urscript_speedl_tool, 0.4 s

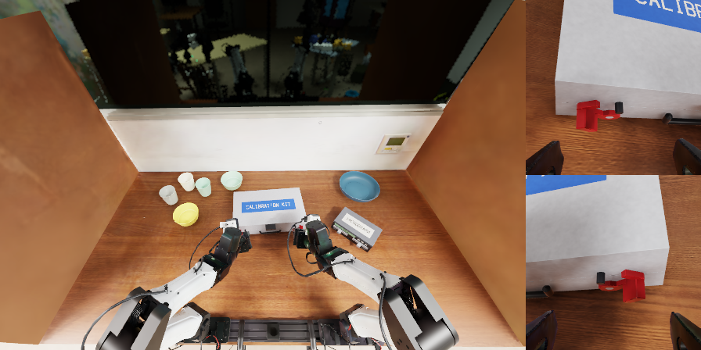R 149 790 400, -19 65 74, 98 21 6, 65. L -108 785 383, 17 62 76, 95 -31 4, 65. Camera 878, -2 74 68, 100 2 0

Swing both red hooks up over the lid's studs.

speedl(in_tool([-0.003, 0.003, 0.000, 0.00, 0.00, 0.00]), a=5) # right
rq_move(79) # right
speedl(in_tool([-0.002, 0.000, -0.001, 0.00, 0.01, 0.00]), a=5) # left
rq_move(80) # left
